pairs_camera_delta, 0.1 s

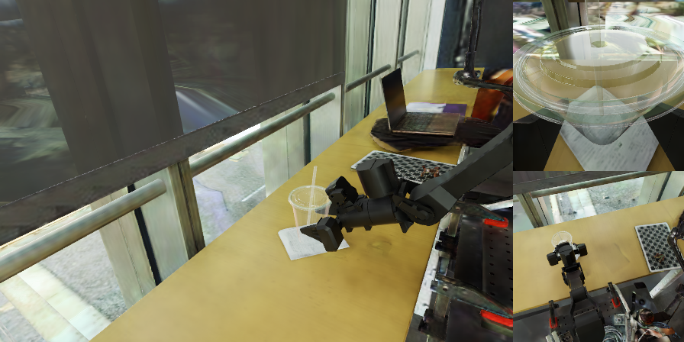R 132 115 722, -75 21 63, 52 -40 75, 85. Camera 473, -9 -91 -41

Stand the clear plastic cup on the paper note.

position x=+1 y=-1 z=-1 rotation rx=+0.0 ry=-0.1 rz=+0.0 grip=+1
